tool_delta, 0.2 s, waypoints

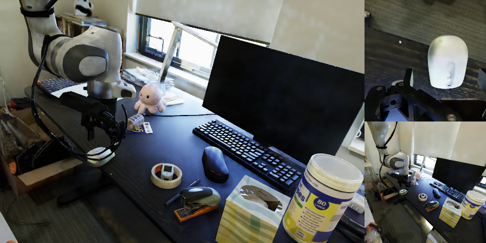R -188 423 639, -1 100 -2, -89 -1 45, 87. Camera 483, 6 43 90, 99 -15 0

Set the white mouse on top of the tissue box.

R505510493501498499501
